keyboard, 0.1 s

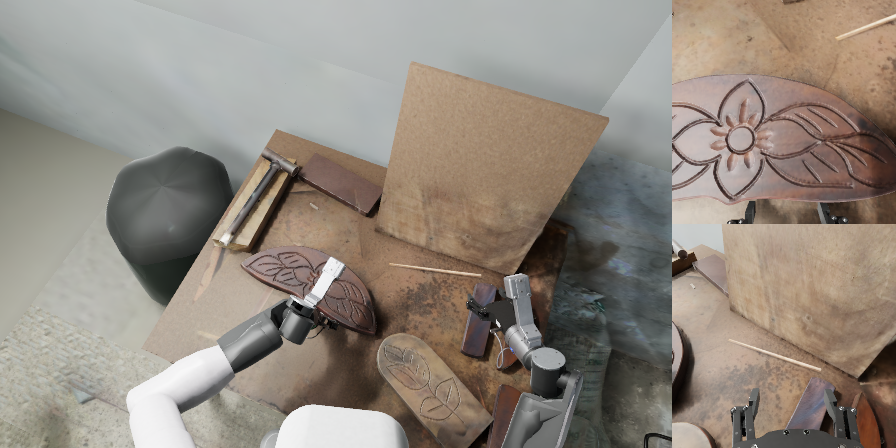R 383 1099 416, -17 58 80, 98 0 20, 70. L -9 1267 421, 19 93 32, 86 0 -52, 70. Camera 1292, 2 88 48, 100 -2 0

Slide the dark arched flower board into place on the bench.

-
